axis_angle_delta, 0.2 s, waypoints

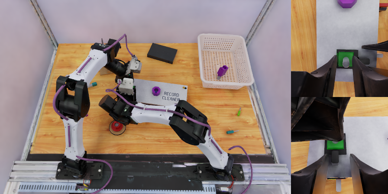R 346 98 109, 94 -16 -29, -16 -99 1, 37. L 387 89 136, -11 -72 -69, -99 15 -1, 27. Camera -171 17 974, 50 1 -87, 1 -100 0

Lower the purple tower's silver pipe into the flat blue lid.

right position: -2.5 0.4 2.8; rotation: -0.80 0.08 0.60 1.7; gripper: 5.9
left position: 0.1 3.8 0.9; rotation: 0.75 0.45 0.49 3.4; gripper: 2.8
